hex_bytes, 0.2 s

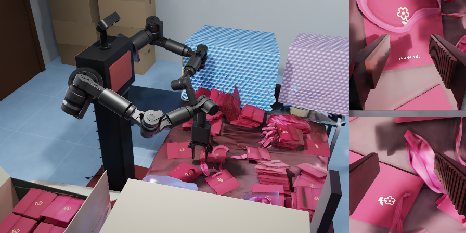R 134 1222 1391, 0 100 0, 94 0 -33, 63. L 183 1209 1508, 33 89 -32, -35 -20 -92, 47. Camera 1280, 0 56 83, 100 0 0

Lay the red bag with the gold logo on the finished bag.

78B7BC7D77FD7E585441C7E388C7E77DE7D984B6F2
